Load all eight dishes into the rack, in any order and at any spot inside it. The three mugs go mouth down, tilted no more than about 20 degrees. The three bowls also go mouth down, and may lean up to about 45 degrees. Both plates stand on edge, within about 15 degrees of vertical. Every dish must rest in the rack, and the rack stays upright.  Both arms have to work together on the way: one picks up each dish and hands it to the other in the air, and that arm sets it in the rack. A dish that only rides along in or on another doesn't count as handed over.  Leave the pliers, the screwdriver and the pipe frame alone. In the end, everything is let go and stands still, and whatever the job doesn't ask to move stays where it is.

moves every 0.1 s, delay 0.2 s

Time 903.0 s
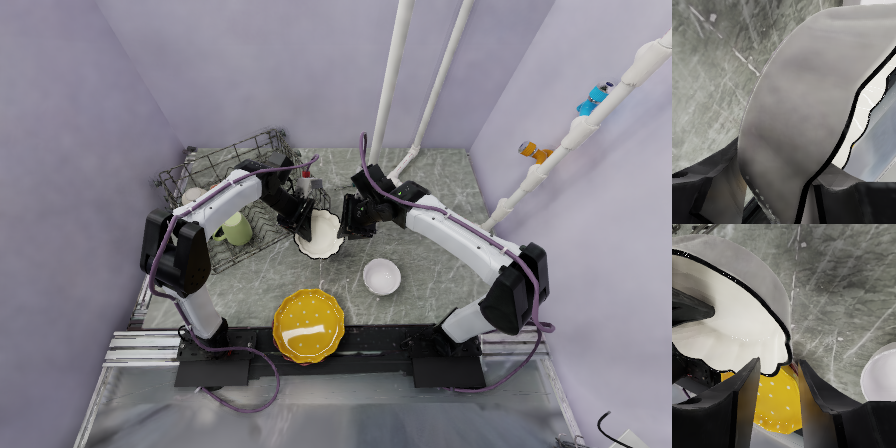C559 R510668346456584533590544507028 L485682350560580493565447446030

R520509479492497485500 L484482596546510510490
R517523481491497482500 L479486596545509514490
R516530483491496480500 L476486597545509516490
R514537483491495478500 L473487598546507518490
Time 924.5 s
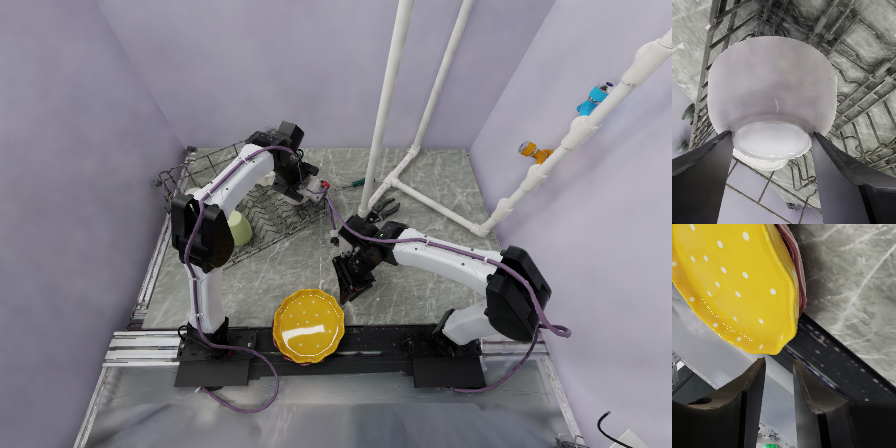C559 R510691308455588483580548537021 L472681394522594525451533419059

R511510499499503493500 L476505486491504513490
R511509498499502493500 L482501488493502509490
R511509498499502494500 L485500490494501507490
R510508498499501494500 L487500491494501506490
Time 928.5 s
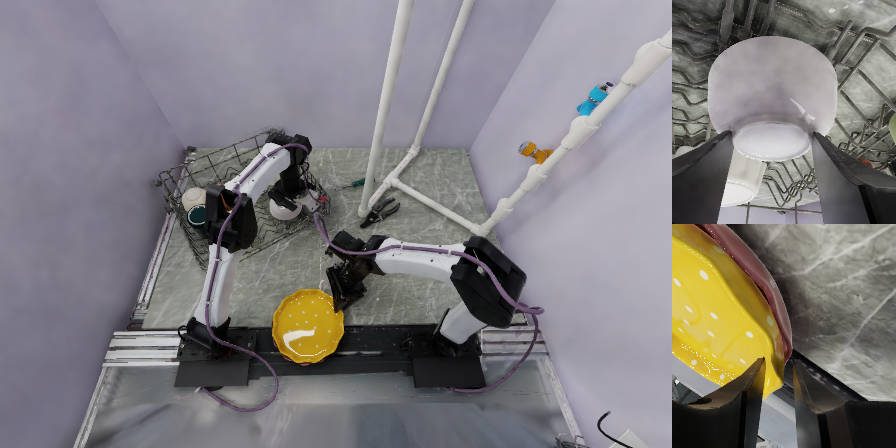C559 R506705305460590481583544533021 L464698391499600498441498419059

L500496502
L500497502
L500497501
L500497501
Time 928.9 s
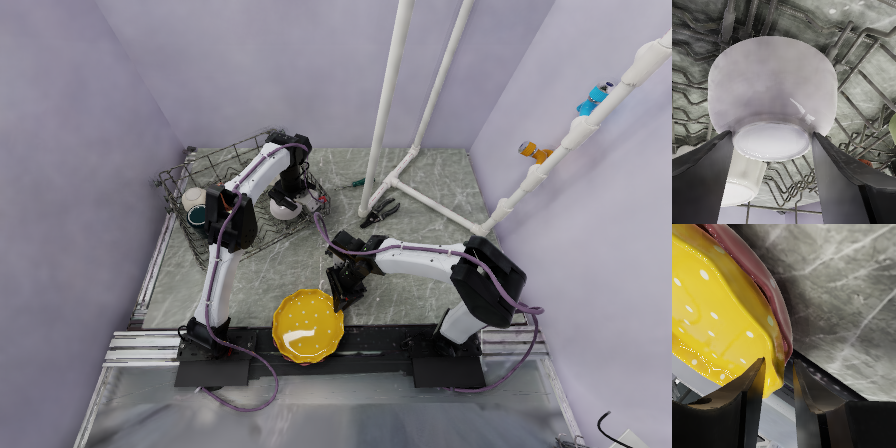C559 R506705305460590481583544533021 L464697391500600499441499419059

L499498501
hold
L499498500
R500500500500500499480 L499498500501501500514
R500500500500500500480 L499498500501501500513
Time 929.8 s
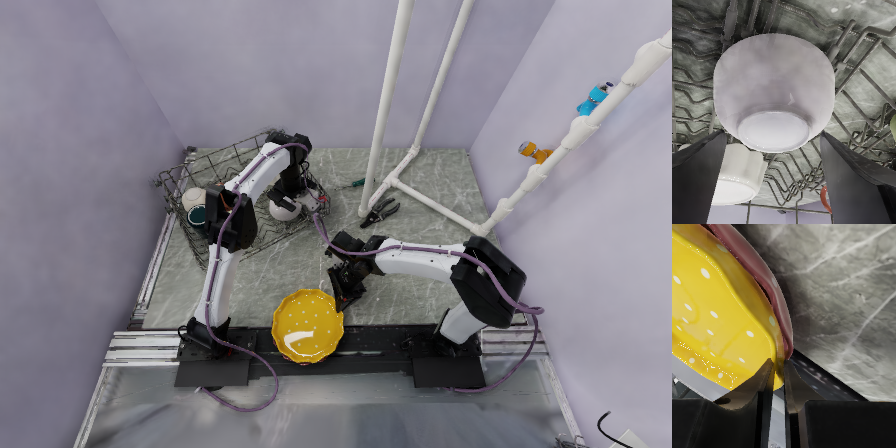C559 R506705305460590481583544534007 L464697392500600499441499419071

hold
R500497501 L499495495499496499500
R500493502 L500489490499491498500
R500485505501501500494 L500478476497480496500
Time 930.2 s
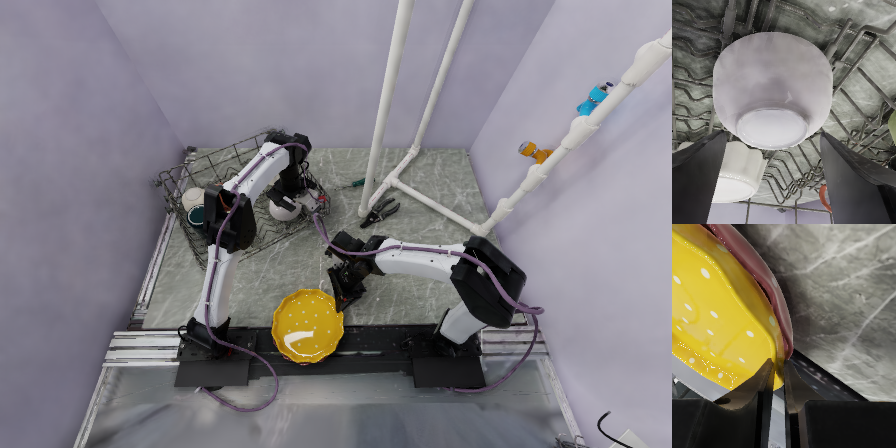C559 R506705305460590481583544534007 L464696391500600500441500419071

R500476507 L500468464495469493500
R500467513502501501494 L501465446491458490500
R499459518503501503494 L503467434488451489500
R500454527505501506495 L505473425484446488500
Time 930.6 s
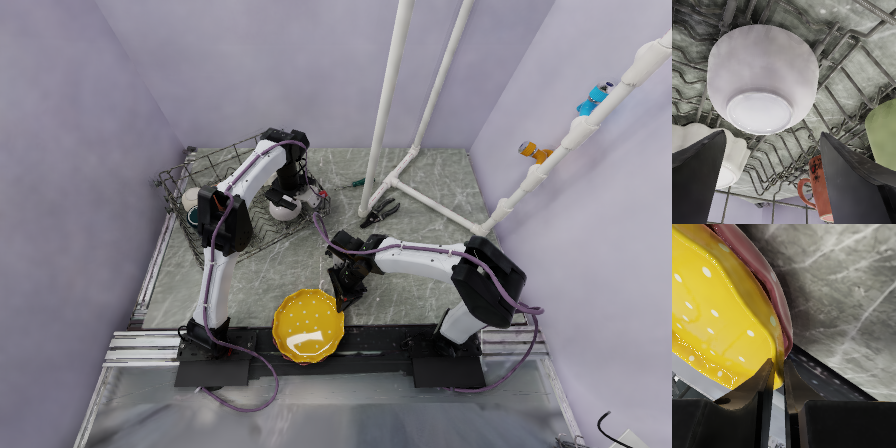C559 R506704305462590480584543533007 L464690387503600501455502411071

R500449534507501509495 L509477423482444488500
R500447538508500511495 L513480423480443489500
R500447539509499512495 L515481423478443489500
R501450534508497512495 L517482423476443490462
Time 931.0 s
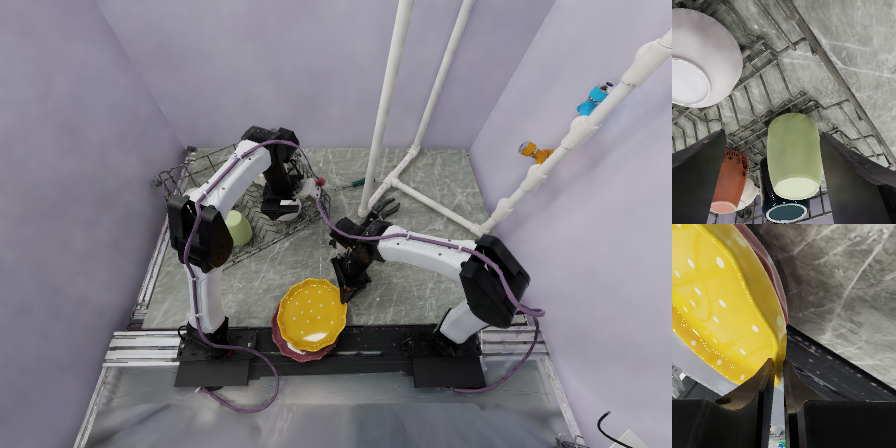C559 R509695312464591482587540530006 L462678365516599495506494400071

R503453527507496512495 L517483423475443491462
R502459518506495511495 L518484428474446492471
R500464512505495511495 L519485432473448493500
R495468506504495511495 L518489448476458494500
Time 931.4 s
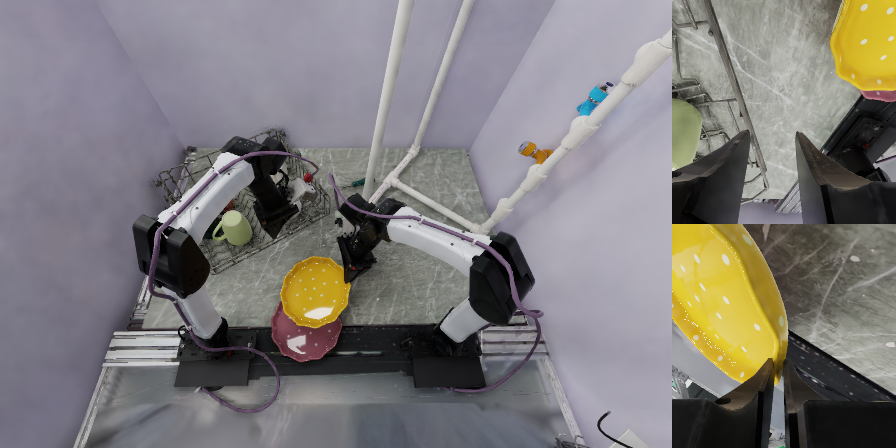C559 R512688322461591487586541530006 L464672342528595490552476418033

R492471504504495511495 L517492461478466495500
R490472503504496511495 L515496478484478497500
R489473504504496512495 L513500487488487498500
R488473504504497512495 L510502493491493499500
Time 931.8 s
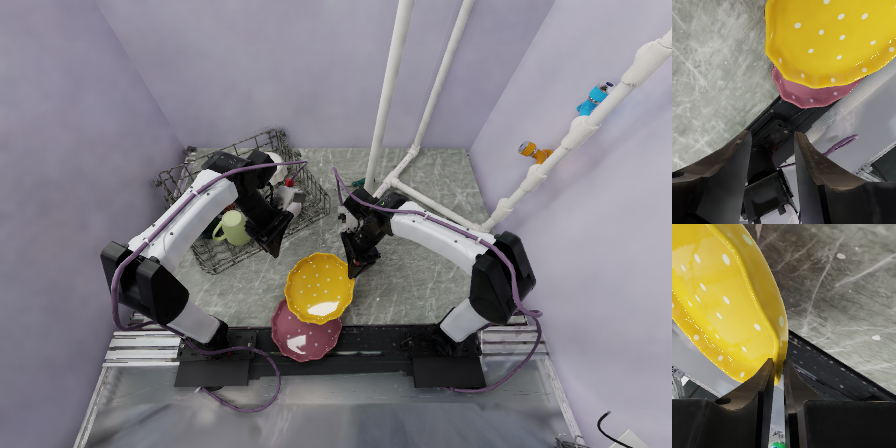C559 R514686323462592487586540532006 L466668330536592487573463443033

R488473504504497512495 L508502495493496499500
R488475503503498511495 L507502496494497498500
R490481501501498509495 L507502496494498498500
R493490498499498506495 L506503497495498499500
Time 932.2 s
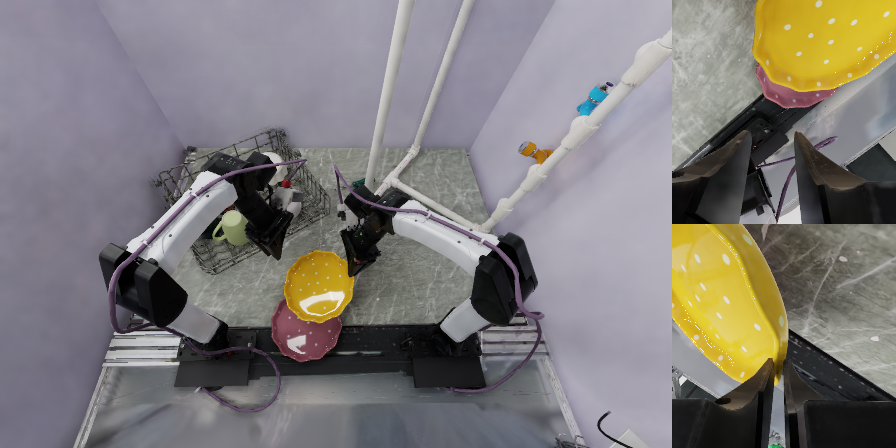C559 R513682324458590490583543535006 L467667328538591486577460450033

R497499497498499503495 L504503498496499500500
R499503498 L502504499497500500500
R500504499 L501504500
R501504500 L500503501
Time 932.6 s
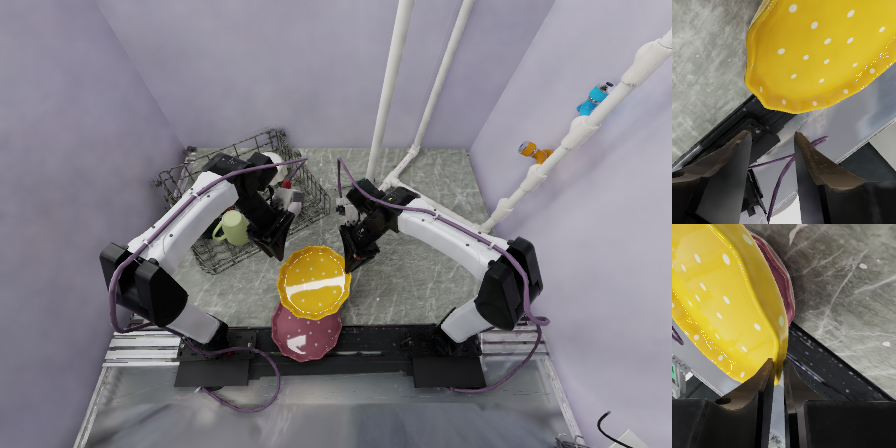C559 R511679324453588489580548536006 L468667327539590484577458453033

R501504500 L499501501
R501504500
R501504500
R500504500
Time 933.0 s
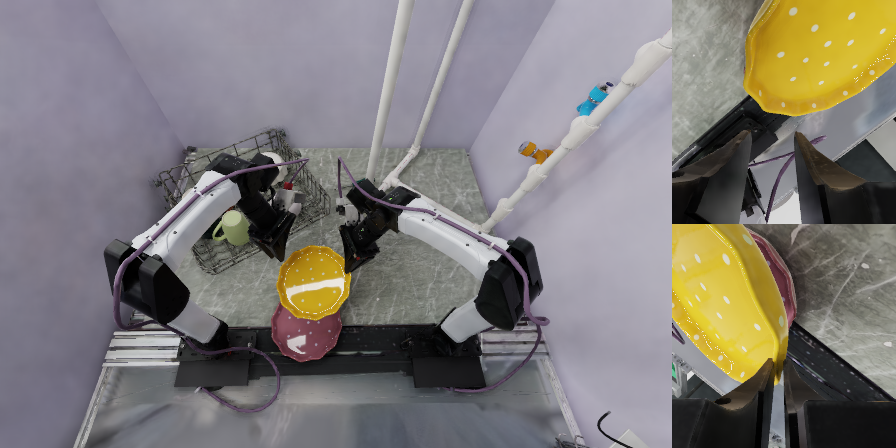C559 R511679324453587489580548536006 L469668327539590482577457453033

R500504500
R500503500
R500502500
hold
hold
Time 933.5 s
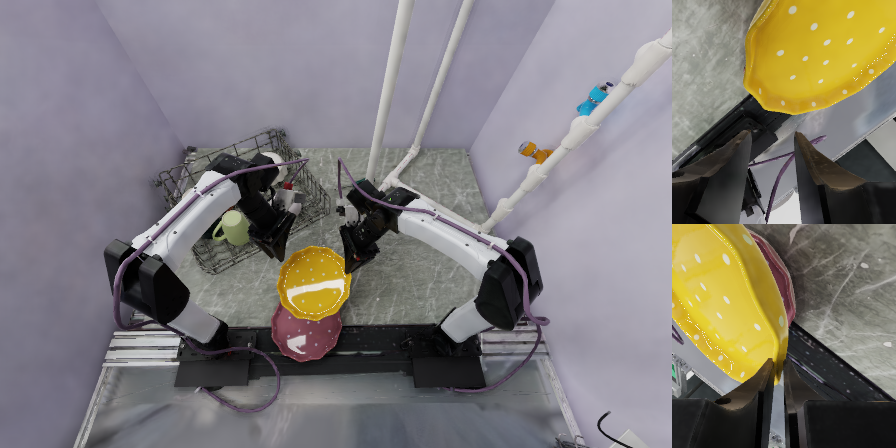C559 R511679324453587489580548536006 L469668327539590482577457453033

hold
L500505503501502498500
L501510505502505496500
L503521509503509491500
L505529514505512486500
L508532517506512484500
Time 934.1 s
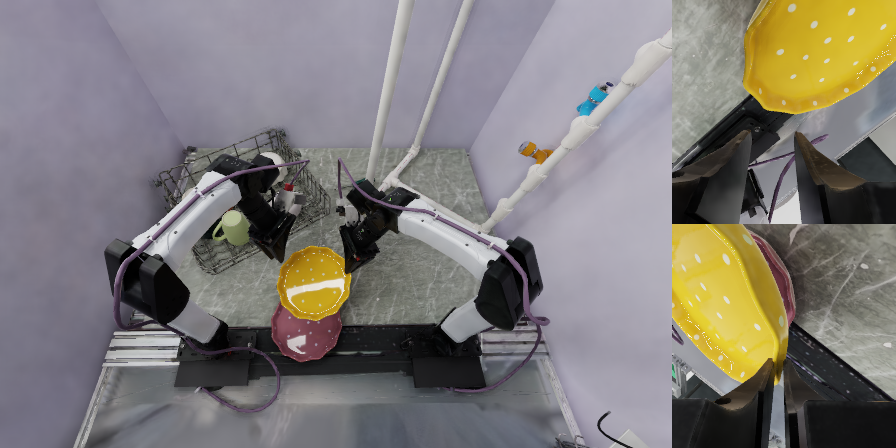C559 R511679324453587489580548536006 L469670326540589480575455451033

L511531518507512484500
L515526514507509487500
L517523510507506491500
L517520506505503494500
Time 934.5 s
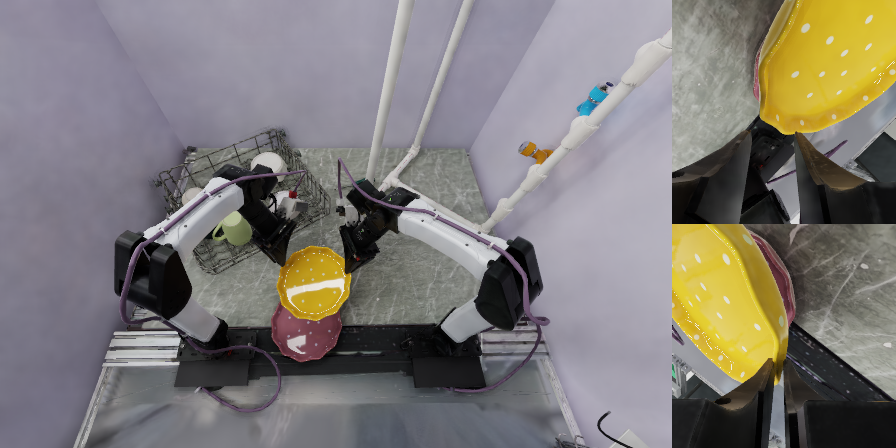C559 R511679324453587489580548536006 L469679328547585477565449444033

L517518504504501495500
L516513503503501496500
L514510502502500497500
L511505503502499497500
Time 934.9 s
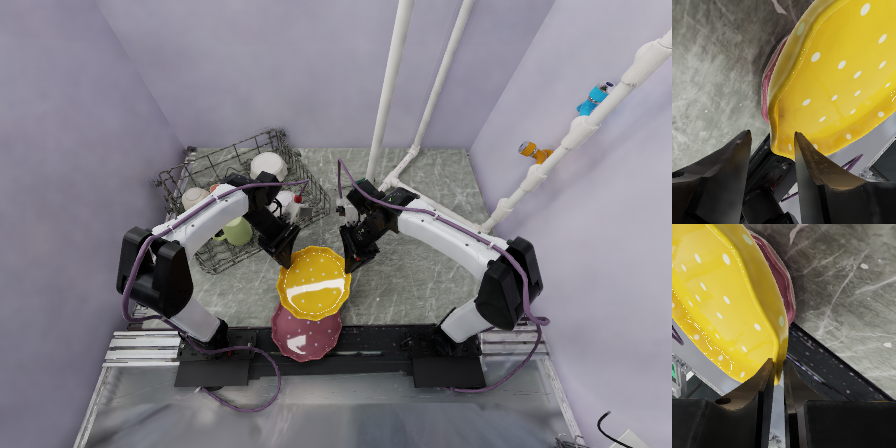C559 R511679324453587489580548536006 L472685329549584478561448440033

L509504503
L507502502
L506501502
L506501501
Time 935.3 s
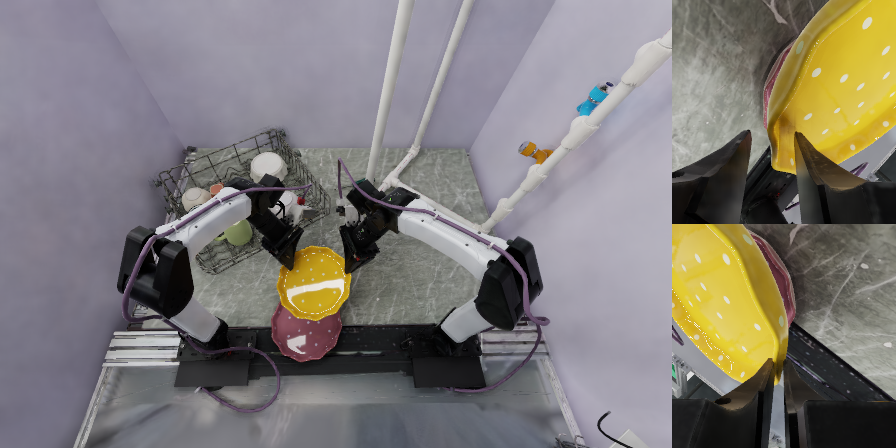C559 R511679324453587489580548536006 L473687329550584479560449438033

L506501500
L505500500
L504500500
hold
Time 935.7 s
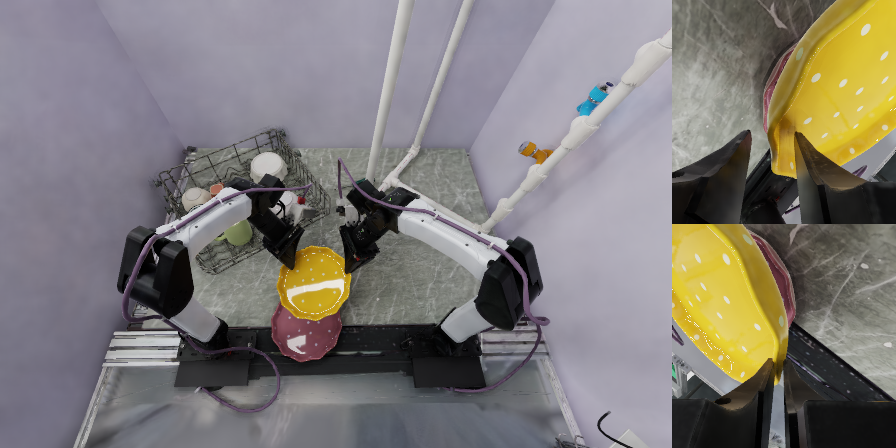C559 R511679324453587489580548536006 L474687330551583479560448439033

hold
hold
hold
hold
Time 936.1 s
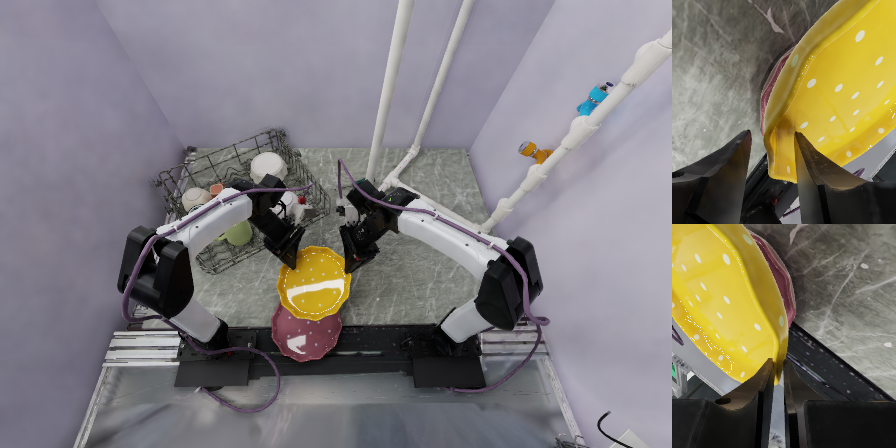C559 R511679324453587489580548536006 L475687330552583480560448439033

L499500499500500501467
L499500499500500501467
L499500499500500501479
L499500499500501500491
L499500500500501500491
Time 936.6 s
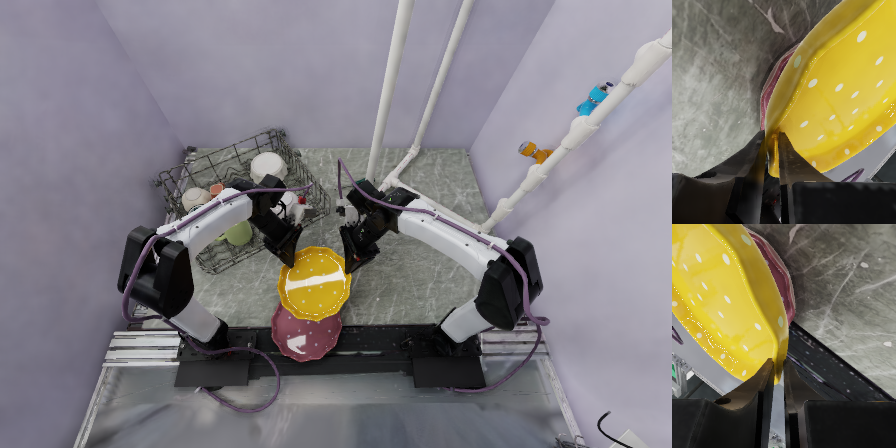C559 R511679324453587489580548536007 L475687330552583480560448439010

L499500499500501500491
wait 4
R500500501500500500523
R500500501500500500523
R500500501500500500520 L500500500500500500493
R503502501 L502496499499499498493
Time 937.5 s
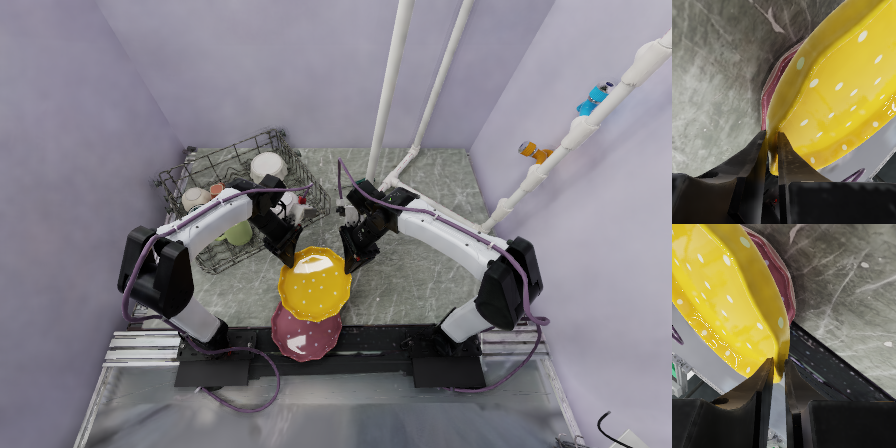C559 R510679323451586488579550535027 L474688330550584480560449438008

R504503501501500497500 L504494499499498497493
R505503501501500497500 L504494499499498497493
R504503501501500497500 L504494499499499497493
R508496502501500497500 L503496499
R512489503501500497500 L502497500
R519476504 L496502502502500499493
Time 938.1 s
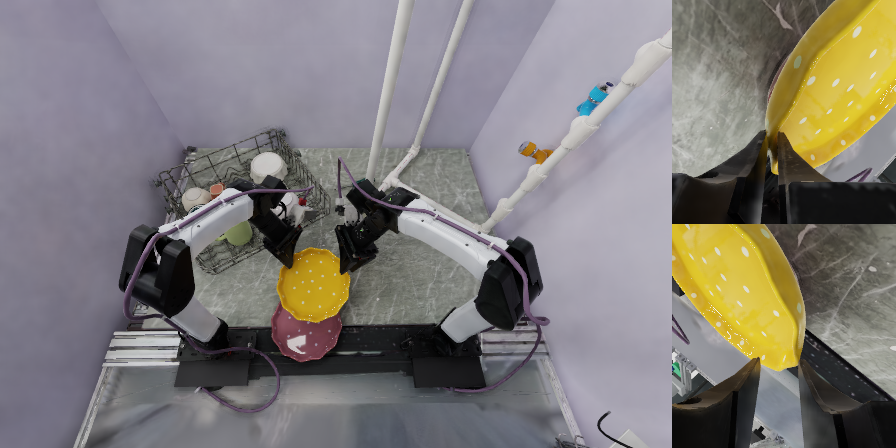C559 R510679324451586488579550535028 L474688330550584480560450438008

R524465506 L489508504503501501493
R523470502500497498500 L483501511509505507493
R520479495499494498500 L477492521515508512493
R513497488498492497500 L472470532522512519493
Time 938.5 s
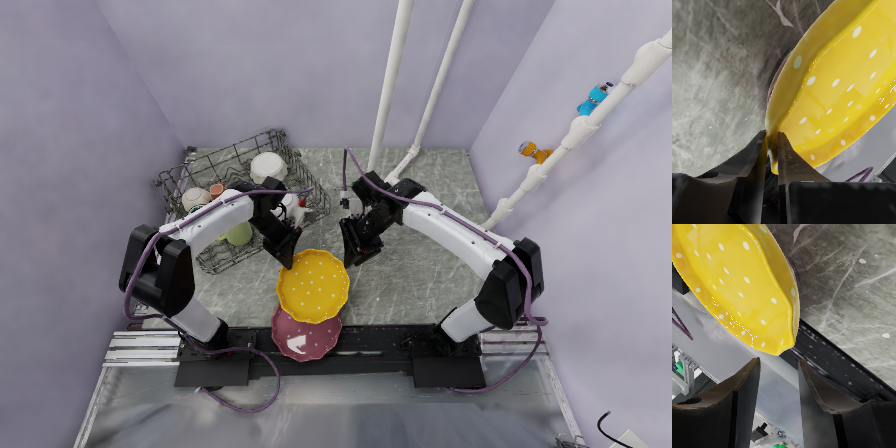C559 R514671327451587490580549534028 L473690329549585479560450437008

R506508486497491497500 L469450540528515523493
R498518486497491498500 L465437542531516525493
R494528485496490498500 L461435538530517527493
R490538482495489498500 L456438538529516528493
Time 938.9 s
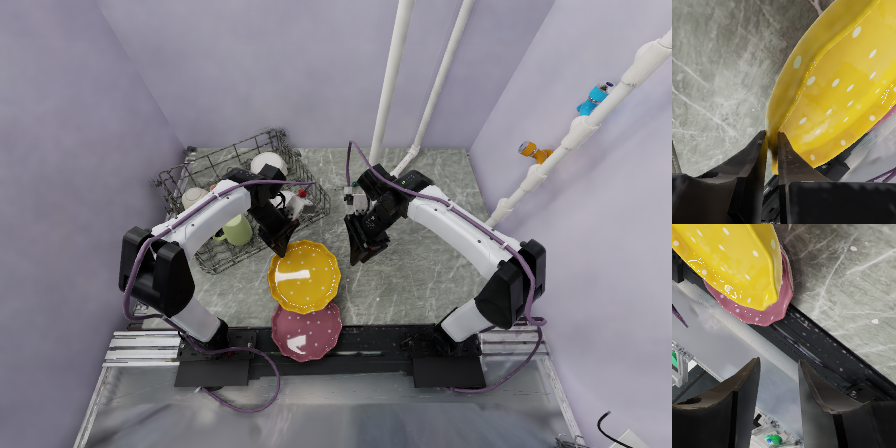C559 R516670326453588488579548538028 L468679341535593495557474422008

R487543482496488498500 L453439544529516527493
R485542484497488500500 L451442554531516525493
R484540485498488501500 L450445563532516524493
R484538485498489501500 L447449570532514525493
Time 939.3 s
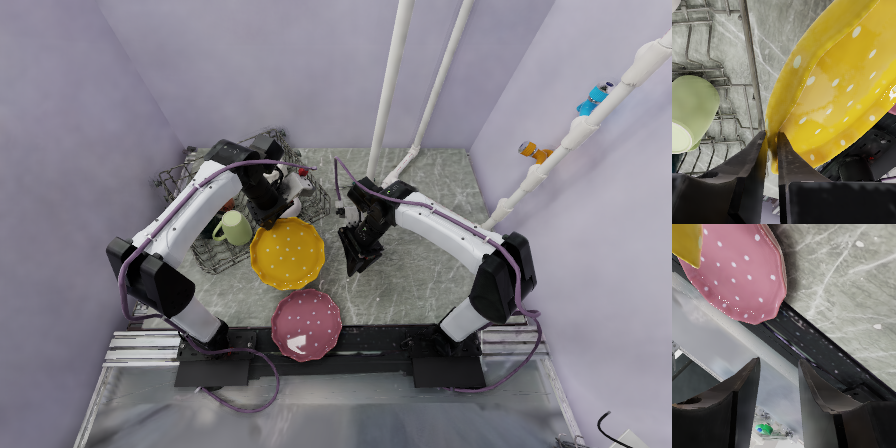C559 R514680321458589480578546542028 L461663349521597513548501412008

R485537485498490501500 L444448575533512525493
R487533485498491502500 L442449580534508524493
R490530486498491502500 L442448584536505522493
R492523488498493502500 L440449588538501521493
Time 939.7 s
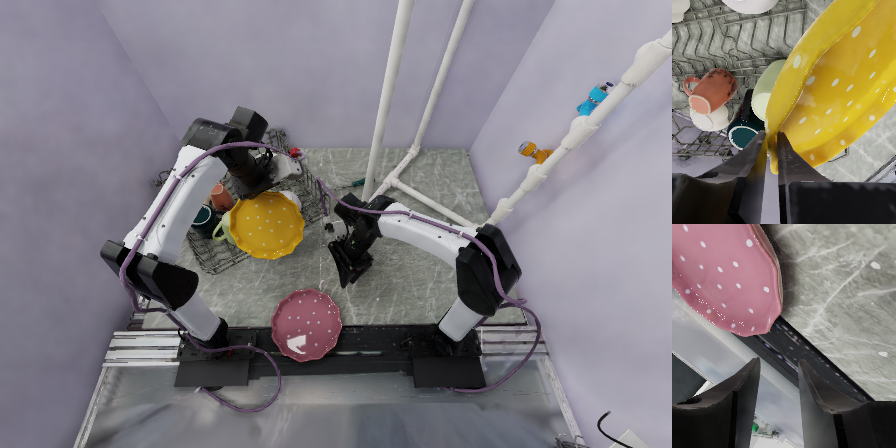C559 R510692317462589474575546548028 L449649366511593536531531410008

R494518489498494502500 L438448592540497521493
R496512491498495502500 L437450593542493521493
R499509491498496501500 L434451594543489522493
R500507492498496501500 L434456594543485522493
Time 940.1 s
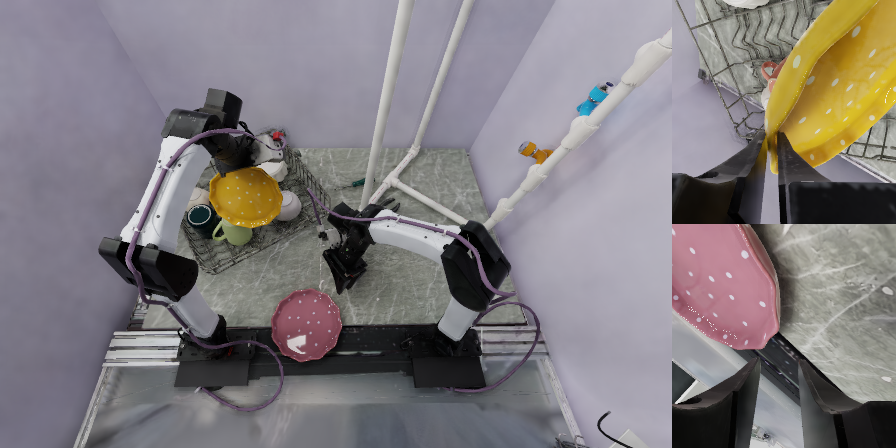C559 R508697316463589473573546551028 L437644383504585552525550417008

R501506491497497500500 L434463593540480522493
R502506491497497500500 L437471594537476522493
R502505490497497500500 L440474594535473522493
R502504491497497500500 L445475588534471521493
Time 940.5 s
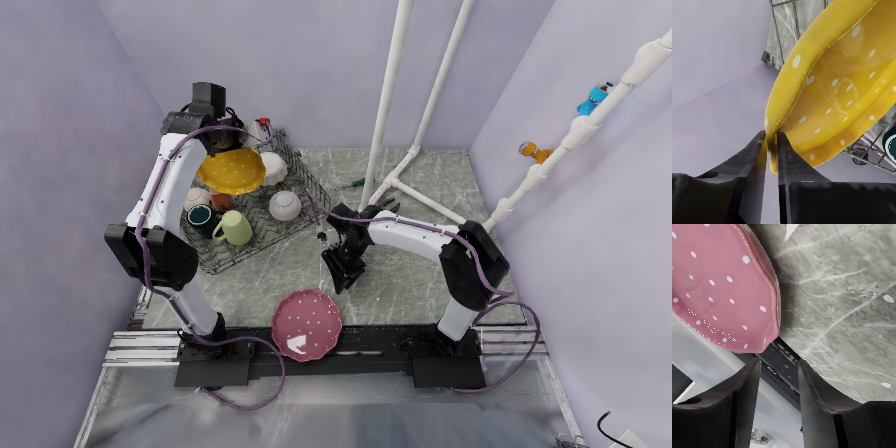C559 R507698316462588473572547552028 L422645408489569571522572434008

R501502494 L448471579533469520493
R500501498 L451467558530470517493
L455458541529472515493
L461443521528477512493
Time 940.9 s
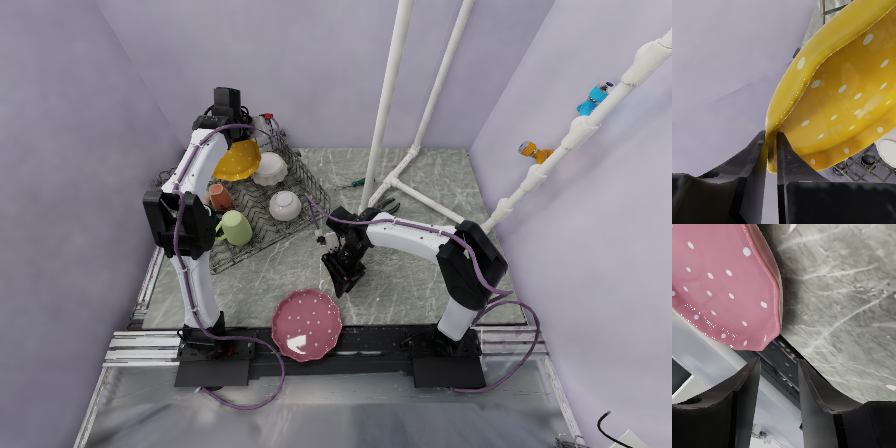C559 R507699314463588469570548552028 L415659432471560574521580444008

L466442510525480510493
L470443505523483509493
L471442504522484508493
L472442504522484508493
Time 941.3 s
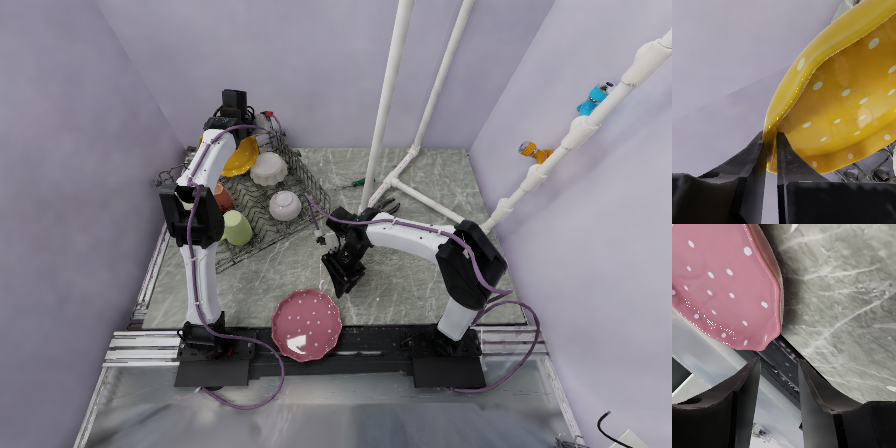C559 R507699314463587469570548552028 L412659437464555575521583449008

L473443504522485507493
L474446503521485507493
L476454502519487506493
L481464500515489505493
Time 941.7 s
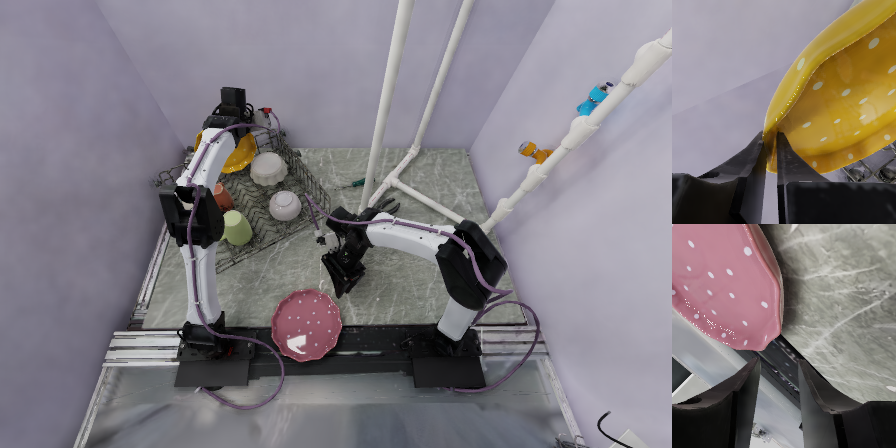C559 R507699314463587469570548552028 L410654438460549577521587455008

L487472499511491504493
L492478499508494504493
L496482499506496503493
L499488499505498502493
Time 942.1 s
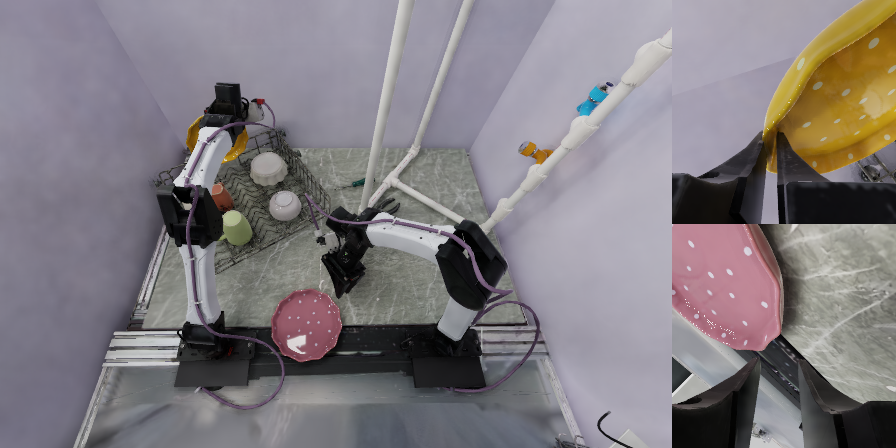C559 R507699314463587469570548552028 L406648438452541578521591465008

L501493499
L502496499
L503500499
L503502498
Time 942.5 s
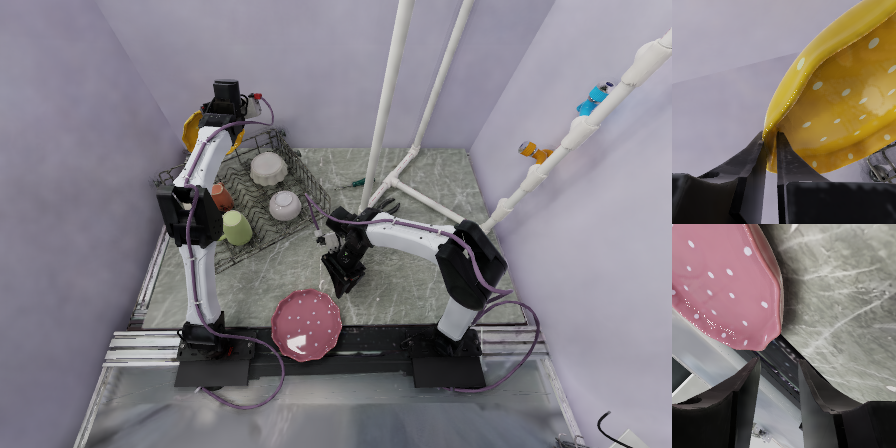C559 R507699314463587469570548552028 L404645439449536578521593470008

L502502498
L502502498
L501501498
L501500498
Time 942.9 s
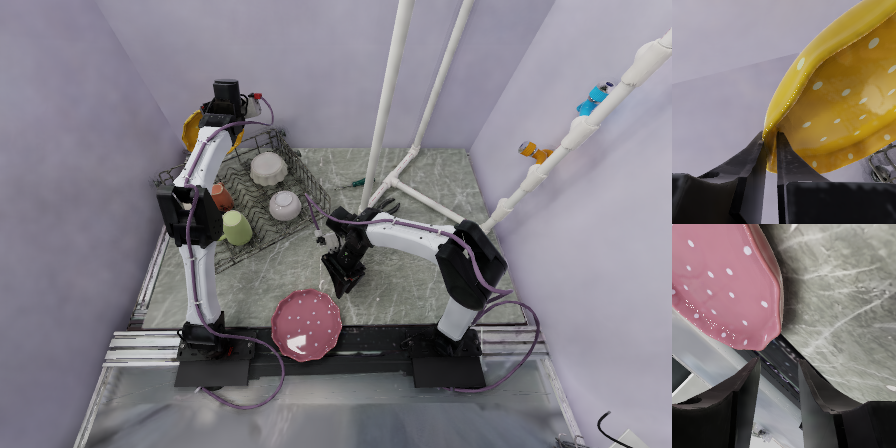C559 R507699314463587469570548552028 L404645439449536578520593470008

L501499498
L501498499
L501498500
hold
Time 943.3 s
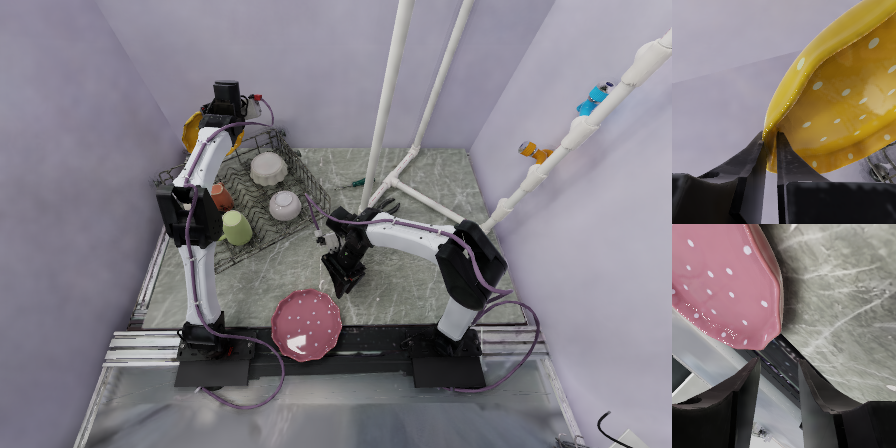C559 R507699314463587469570548552028 L404645438449536578520593470008

hold
hold
hold
hold
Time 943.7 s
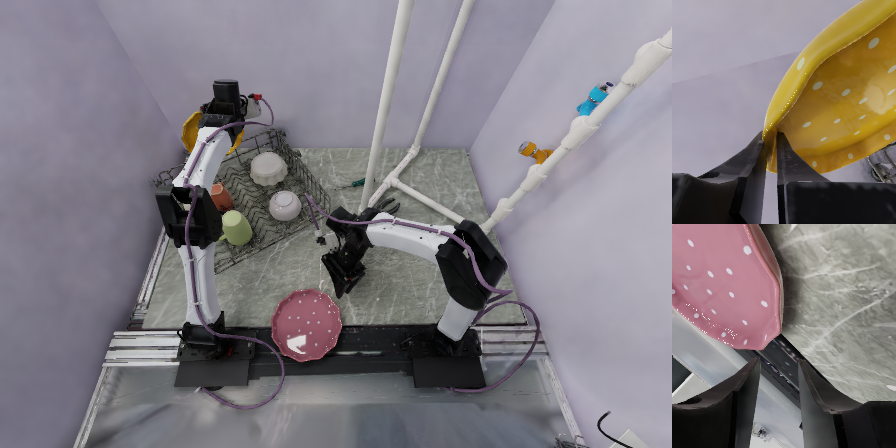C559 R507699314463587469570548552028 L404645438450536578520593470008

hold
hold
hold
hold
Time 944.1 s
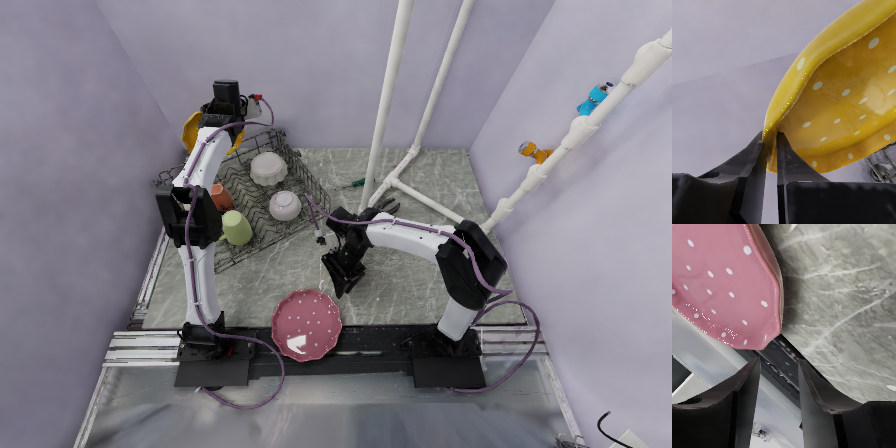C559 R507699314463587469570548552028 L405645438450537578520593469008

hold
R499503499500502500500 L500503501501498500493
R498505497501503500500 L500506502501496500493
R496511494501506501500 L500517503502495500493
R493516491501509502500 L498528504503494500493
R489518491502509503500 L498541505502494500493
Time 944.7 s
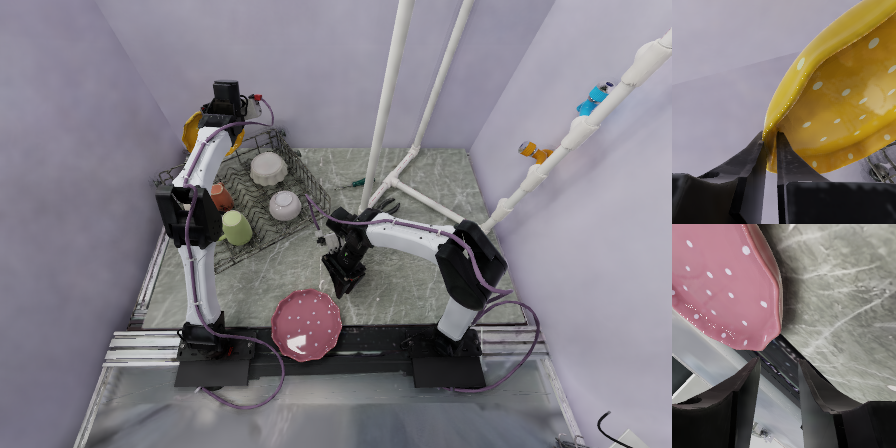C559 R508700313463587469571548551028 L405645438450537578520593469008

R484515494503509504500 L498553505501495500493
R481511499505507505500 L499552504501496500493
R481510501505505505500 L500547504503496500493
R483510502505504504500 L500538504504496500493
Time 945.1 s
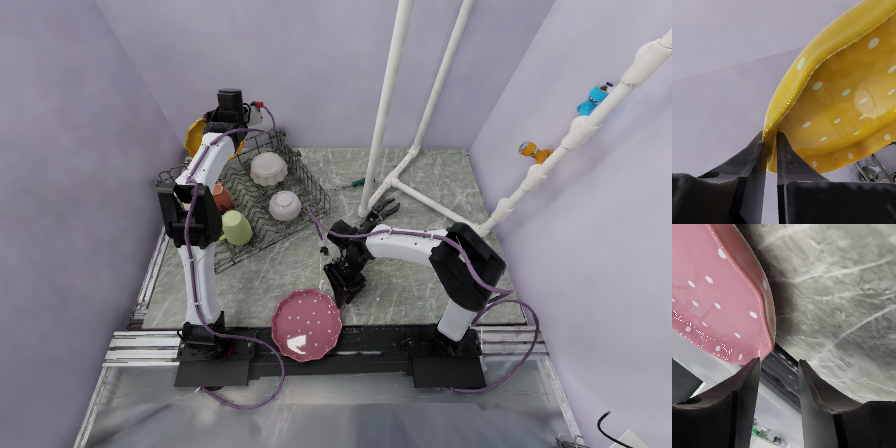C559 R507707309463587469576548544028 L404654438448537577520593469008

R486512502504503503500 L500532503504496499493
R489511502504502502500 L500527503504496499493
R492511501503501501500 L500526502502497500493
R494507501503501501500 L500525502501497500493
